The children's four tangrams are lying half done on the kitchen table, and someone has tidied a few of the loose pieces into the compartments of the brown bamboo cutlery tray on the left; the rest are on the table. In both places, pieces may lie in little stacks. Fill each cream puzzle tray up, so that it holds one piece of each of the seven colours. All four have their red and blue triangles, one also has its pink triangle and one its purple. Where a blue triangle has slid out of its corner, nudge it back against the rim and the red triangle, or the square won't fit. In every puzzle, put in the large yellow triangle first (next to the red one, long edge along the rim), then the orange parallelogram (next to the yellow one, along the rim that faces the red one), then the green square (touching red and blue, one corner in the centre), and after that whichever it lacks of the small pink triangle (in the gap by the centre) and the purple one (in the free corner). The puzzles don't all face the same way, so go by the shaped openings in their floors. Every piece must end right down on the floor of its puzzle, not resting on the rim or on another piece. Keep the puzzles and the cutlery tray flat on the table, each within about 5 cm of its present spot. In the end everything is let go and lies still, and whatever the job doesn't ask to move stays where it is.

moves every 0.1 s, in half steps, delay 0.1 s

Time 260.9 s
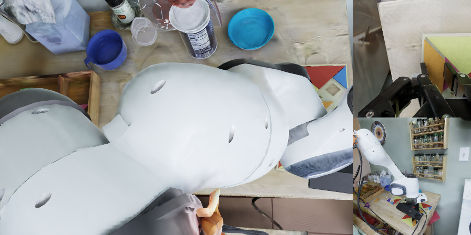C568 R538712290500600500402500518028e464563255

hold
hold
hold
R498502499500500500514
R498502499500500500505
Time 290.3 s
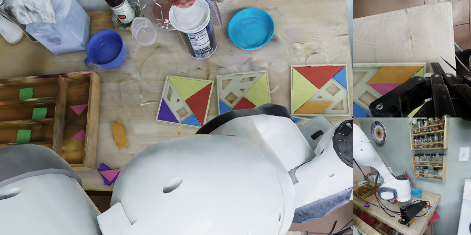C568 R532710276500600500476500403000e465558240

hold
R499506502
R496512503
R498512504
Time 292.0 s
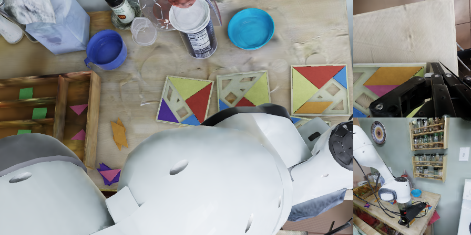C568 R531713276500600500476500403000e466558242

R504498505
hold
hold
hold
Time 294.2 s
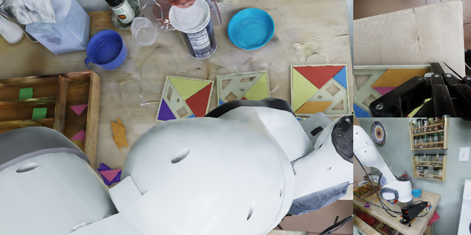C568 R532713279501600501476501403000e467559244

R498504499
R498504499
R498504499
R498504499
R498504499
R498504499
R498504499
R498504499
R498504499
R498504499
R498496499
R498488499
R490478501500500500540
R483470502500502500540
R459466509501506498538
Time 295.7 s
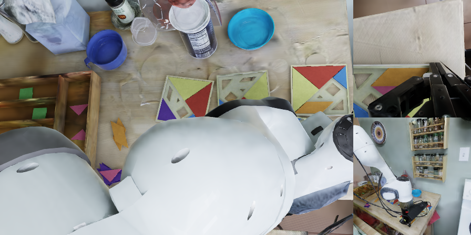C568 R532713279500600500476500403007e466559243

R437464516501512498530
R413466519503516499521
R397468519504520497512
R405470517505520498500
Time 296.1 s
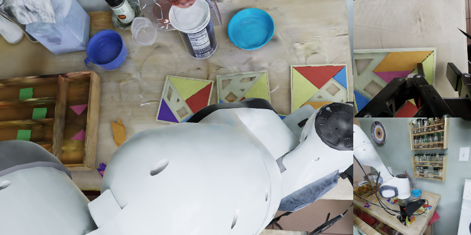C568 R525711282500600498473498404039e464557241

R404472519505522498500
R403472520508524498500
R396474524506526497500
R420476518506520497500
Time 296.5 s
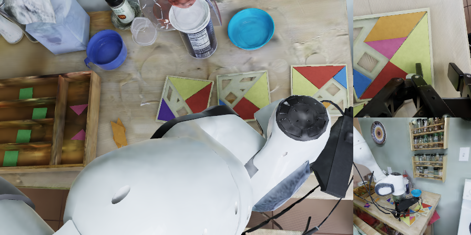C568 R512710284499600497464497407041e460555235

R419476520508522498500
R415476522508524498500
R403476525506528497500
R422478519507522495500
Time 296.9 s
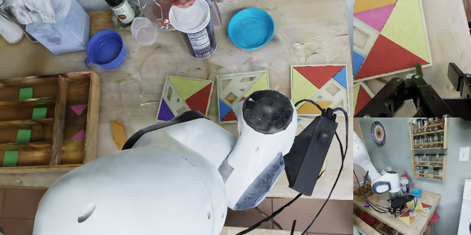C568 R501709287499600497455497411041e457554231

R419478520506522497500
R417478519508526498500
R405478524508530498500
R423478517506524497500
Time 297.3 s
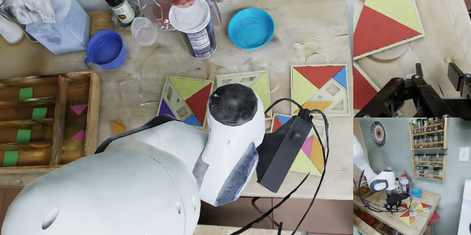C568 R491708290499600497447497415041e455553229

R420480518506524497500
R416480516506528497500
R405480519506532497500
R424482514506526497500
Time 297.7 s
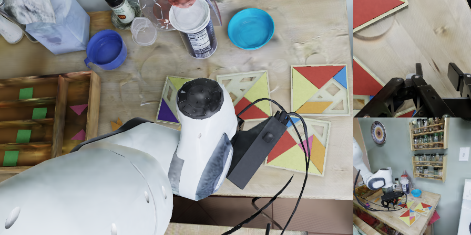C568 R478708293500600497436498423041e452553227

R422482515507526499500
R419484515507530499500
R405484519507532499500
R423484516505526498500
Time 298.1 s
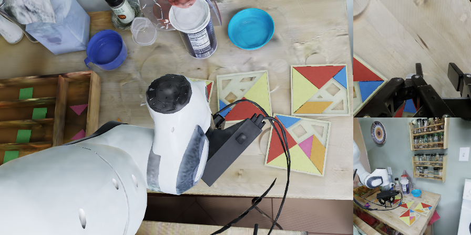C568 R467707296500600497427498431041e449553227

R422486515505526498500
R419486515507530499500
R407486520507532499500
R427486517505526498500
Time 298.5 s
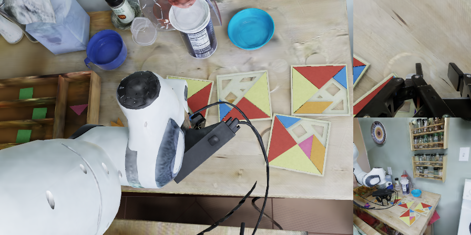C568 R456707299500600497420499440041e447553228

R425488521505524498500
R423488524504528500500
R412490528504530500500
R404494530504530500500
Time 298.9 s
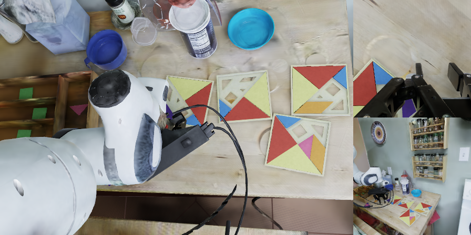C568 R445707301500600498414500449041e445553228

R400496530503530499500
R415496527503526499500
R415496527503524499500
R420496525502522501500
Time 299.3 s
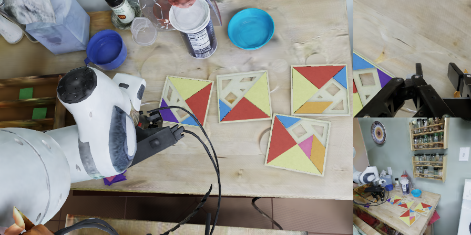C568 R431707305500600499409500459041e442553231

R437496520502520501500
R442496519500518500500
R450496516501516498500
R453494516501514498500
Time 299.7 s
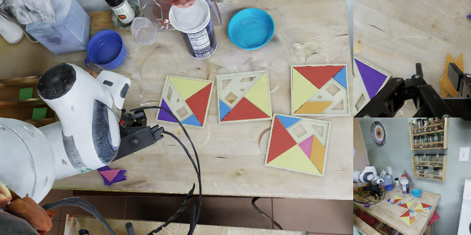C568 R422707307500600499406500466041e440554235

R465494511501510498500
R472494510501510498500
R476492510502508496500
R477492508504508497500
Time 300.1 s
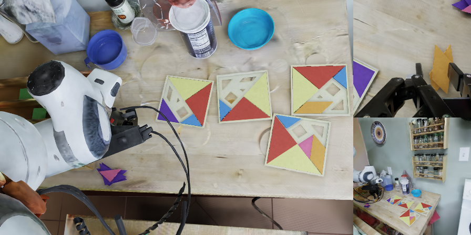C568 R416708309499600499405499469041e439555237

R477492508504508497500
R483492507504506497500
R483492507502506496500
R482492508502506496500
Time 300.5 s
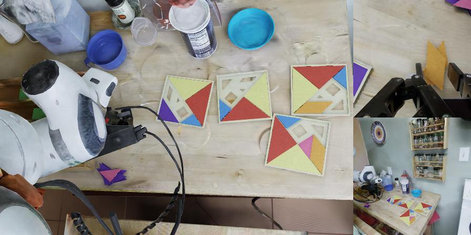C568 R414708309499600499404499471041e439555238

R485492508502506496500
R490492506504504497500
R495492504504504497500
R498492504504504497500
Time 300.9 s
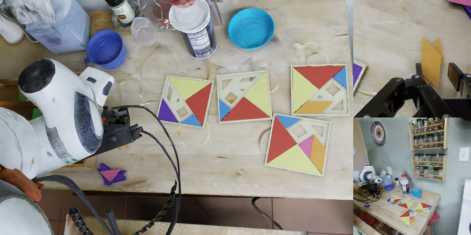C568 R412708310499600498404498472041e438555239

R498490504504504497500
R498490504504504497500
R499492502
R501492503
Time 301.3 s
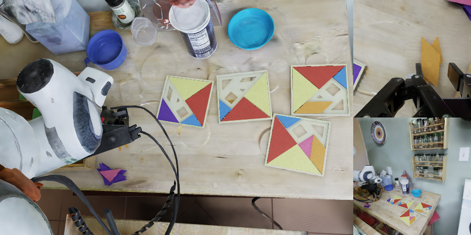C568 R411708310499600499404499473041e438555239

R504492502
R506492501
R506494501
R504496497
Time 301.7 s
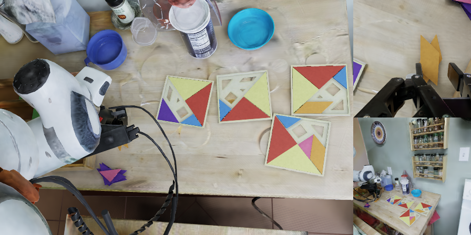C568 R411707311500600500404500474041e438555239

R503500495
R501502494
R501502494
R503502495
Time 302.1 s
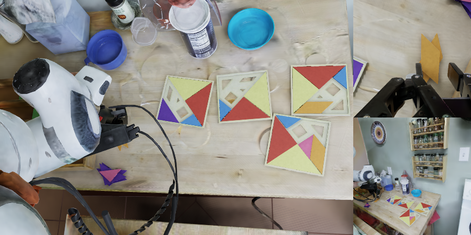C568 R411706311500600500404500474041e438555238

hold
hold
hold
hold
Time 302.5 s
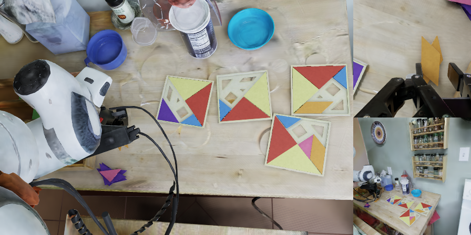C568 R411707310500600500404500474041e438555238

hold
R500508500
R500514500
R500522500
R498528504
R497532505
R494530506
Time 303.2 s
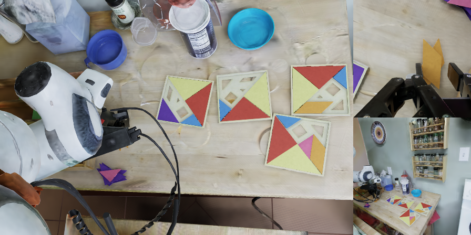C568 R412708309501600500404501473041e438555239

R494530506
R493530508
R493528508
R493526508
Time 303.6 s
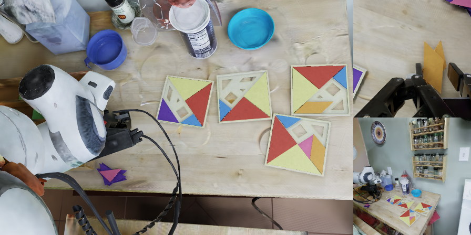C568 R412710309501600500404501473041e438556241

R493526508
R493522510
R493518510
R493514510
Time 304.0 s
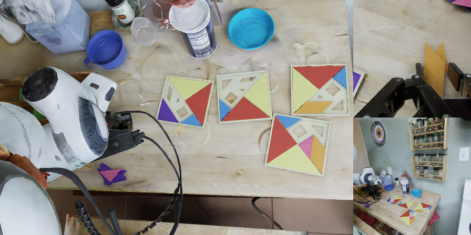C568 R412712309501600499404501473041e438556243

R493512510
R493512510
R493512510
R493512508
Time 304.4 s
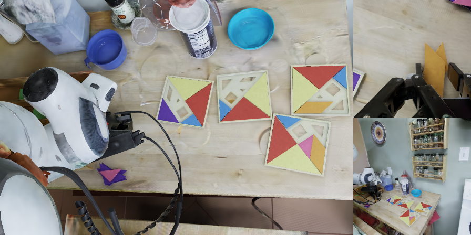C568 R412712309501600500404500473041e438557244

R493510508
R496506507
R497502505
R498498504
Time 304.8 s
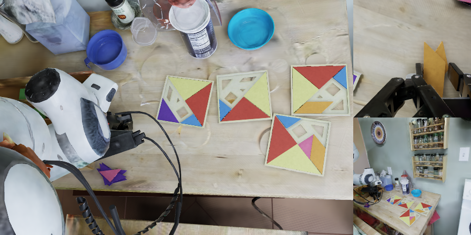C568 R412714310500600500404500473041e437557246

hold
hold
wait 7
R502498496499498497500
R502498496
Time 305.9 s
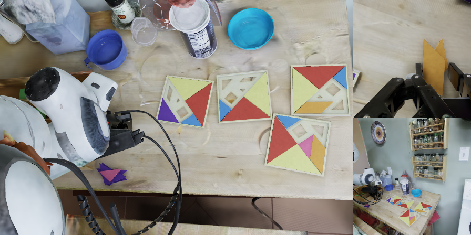C568 R411714310500600500404500473041e437557246

R502498496
R504498497
R504496497
R503496499
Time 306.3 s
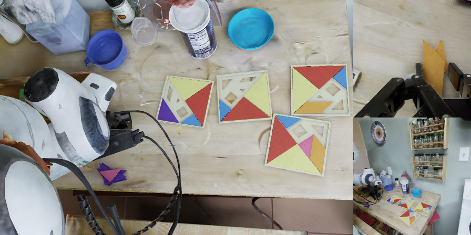C568 R411714310501600500404501473041e437557246

hold
hold
hold
hold
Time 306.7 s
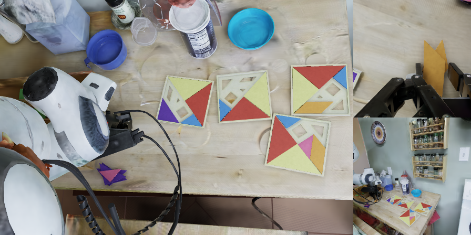C568 R412714310501600500404501473041e437557245

hold
hold
hold
R500502500
hold
hold
hold
hold
hold
R500504500
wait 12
R498500504502500501481
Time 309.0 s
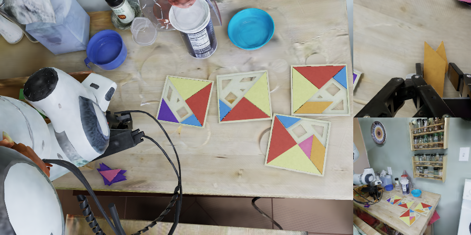C568 R412714310501600499404501473041e437557246

R498500504502500501481
R499500502501500503484
R503502499499500502493
R503502499499500502493
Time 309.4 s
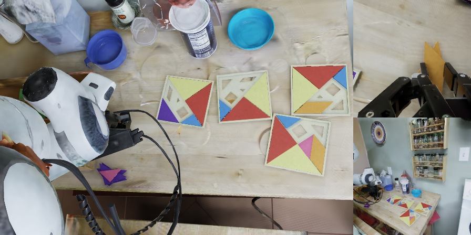C568 R411714310501600500404501472028e437557246

R503502499499500502493
R503494499
R503486499
R510476503
R514468508500500500490
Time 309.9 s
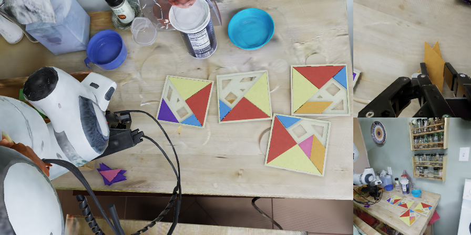C568 R411714310500600500404500474028e437557246

R533462522500506500490
R550460534498512499490
R567462545498522499490
R574466553498528499490
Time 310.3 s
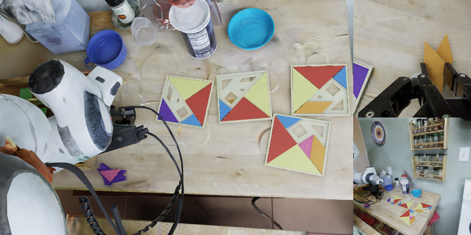C568 R416711314500600501402500479028e439557245

R560472544498526499490
R559478543496530500490
R558482545496536500490
R547488539496532500490
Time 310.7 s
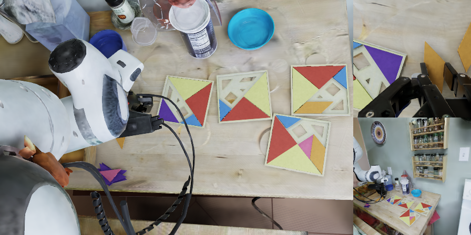C568 R427708322500600502400501493028e441557245

R549494544496534500490
R547498543496532500490
R537498536495526502490
R534500534495522502490
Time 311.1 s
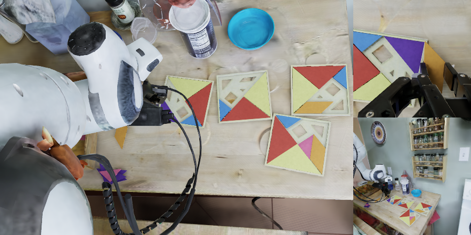C568 R436708328501600502400501509028e443558248

R528500529495518502490
R524500527496516500490
R515498519496512500490
R510500515495510502490
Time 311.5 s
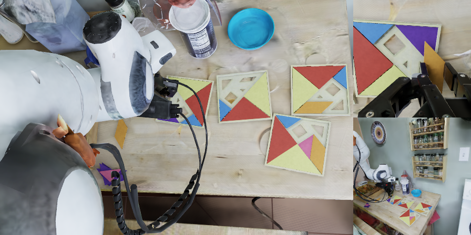C568 R441709332501600502402500517028e444559251

R509500512495508502490
R509500512495508502490
R509500512496508500490
R504498509496506500490
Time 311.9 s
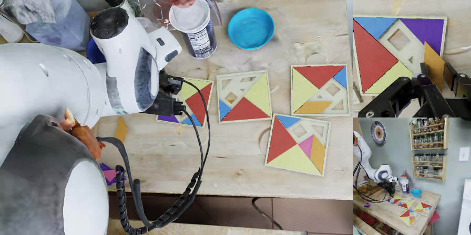C568 R444710334501600502402500521028e444560253

R501502507496504500490
R500504504
R498502504
hold
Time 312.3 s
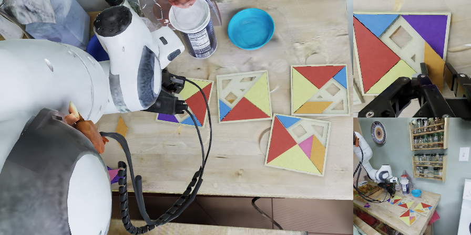C568 R445711335501600501402501522028e445561255

R498496504
R496494503
R496494503
R497494501
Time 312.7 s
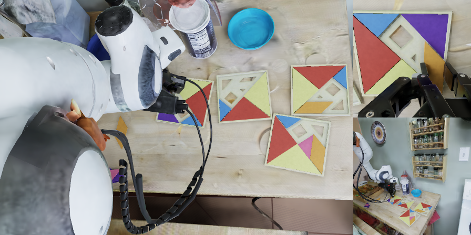C568 R445711336501600501402501522028e445561256

R496496500
R496496498
R496498498
R496498498
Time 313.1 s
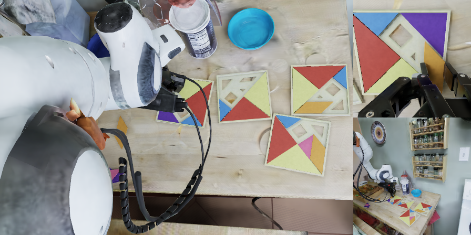C568 R445711336501600500403501523028e445561256

hold
hold
hold
hold
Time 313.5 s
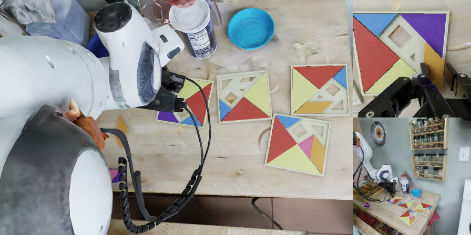C568 R444711336501600499403501523028e445561256

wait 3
R501504498
R501510498
R499512497
R499516497
R499516497
R501514498
R500512500
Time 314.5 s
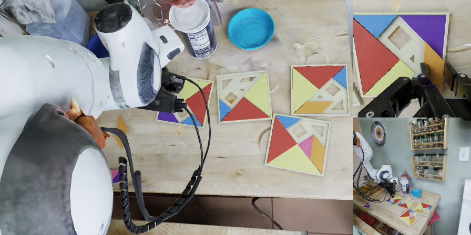C568 R444711335501600499403501523028e445561256

R500510500
R499510502
R499510502
R499508502
R501506503
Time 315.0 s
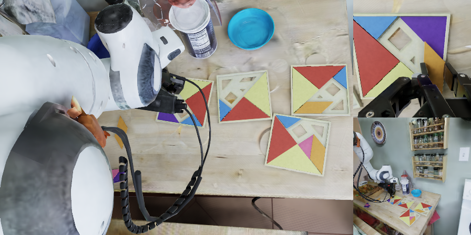C568 R444712335501600498403501523028e445562256

R501504503
hold
hold
hold
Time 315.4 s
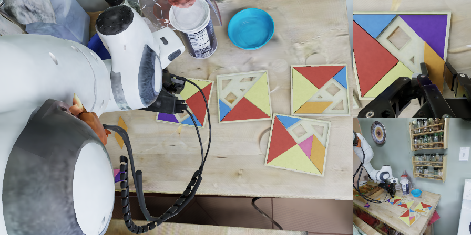C568 R444713336501600499403501523028e445562257

hold
hold
R501500498500500500514
R500500500500500500505
R500500500500500500505
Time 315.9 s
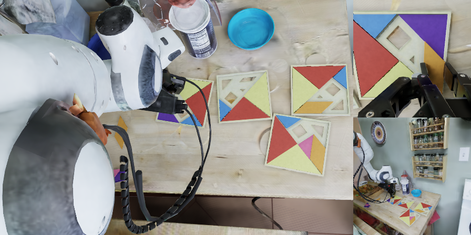C568 R444713336501600500403501523028e445562257

hold
R503500499
R505500498
R507500499
R508500498
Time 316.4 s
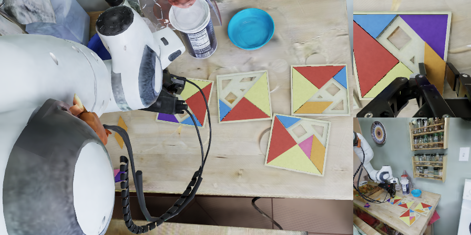C568 R444713335501600500403501523033e445562257

R510500499
R511498497
R509498496
R506498497
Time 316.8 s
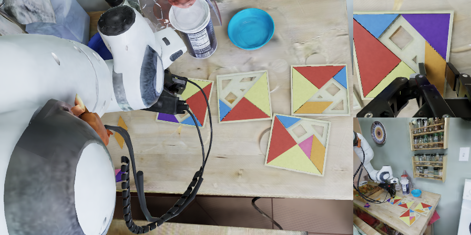C568 R445713335501600500403501523033e445562257

R505498496
R505498496
R505498496
R505498496
R505498496
R504498497
R504498497
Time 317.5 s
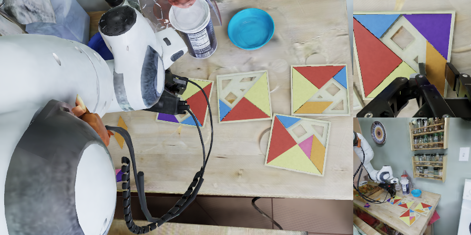C568 R446713335501600500403501524033e445562257

hold
hold
hold
hold
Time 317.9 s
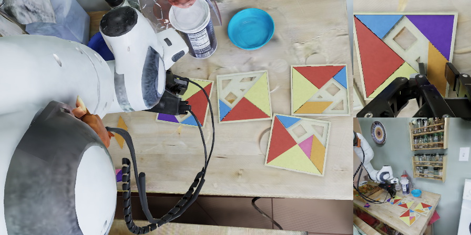C568 R446713335501600500403501523033e445562257

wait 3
R497500501
R497502501
hold
R497504501
R497506501
R497506501
R497506501
R497506501
R497506501
R499504502
R498504504
R498504504
R498504504
R498504504
R498504504
R499504502
R499504502
R499504502
R499496502
R499488502
R492480498500500500510
R487470495500500500510
R469466481500500500507
R454462468
